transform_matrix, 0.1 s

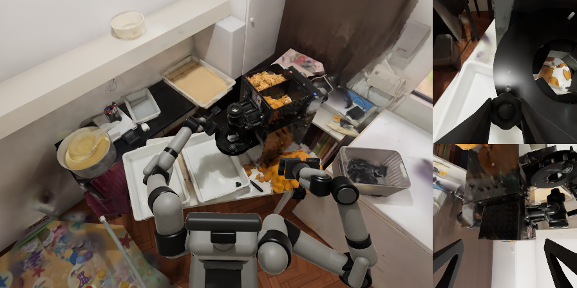R 279 -258 561, 77 -3 -63, 2 100 -2, 89. L 615 46 309, 38 -52 -76, -77 -63 5, 30. Camera -146 0 1324, 54 4 -84, 3 -100 -2
right matrix: -0.635 0.018 0.772 0.279 -0.008 1.000 -0.029 -0.258 -0.772 -0.025 -0.635 0.561; gripper: 0.089
left matrix: 0.506 -0.773 0.383 0.615 -0.571 -0.633 -0.523 0.046 0.647 0.046 -0.761 0.309; gripper: 0.030

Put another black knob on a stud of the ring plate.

left matrix: 0.493 -0.781 0.385 0.620 -0.572 -0.623 -0.533 0.036 0.656 0.042 -0.754 0.311; gripper: 0.023
